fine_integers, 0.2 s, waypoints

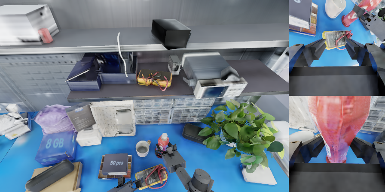R 515 -109 102, 84 25 -47, 28 -96 0, 60. L 301 49 130, 47 -45 -76, 5 -85 53, 50. Base. Camera 104 4 926, 72 0 -70, -1 -100 -1
51528,-10926,10155,-25499,-3673,-15239,5973,30119,4893,12982,25277,2413,6188,5049,0,0,0

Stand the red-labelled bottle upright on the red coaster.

51493,-10954,10026,-25529,-3679,-15209,2411,30141,4899,13000,25268,2411,6202,4966,0,1,2
